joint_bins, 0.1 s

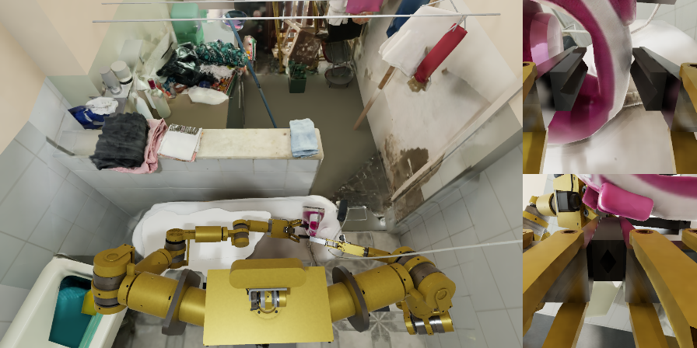R joints -130 72 118 -89 120 83 -50, 259 -234 141, 31 94 -12, 33 -22 -92, 0. L joints 46 96 -2 -58 -54 13 33, 308 -228 96, 4 -88 -48, -92 16 -37, 37. Camera -116 15 1458, 48 -1 -87, -3 -100 0

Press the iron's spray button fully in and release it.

136 115 126 138 132 141 132 42 128 128 128 128 128 128 128 0
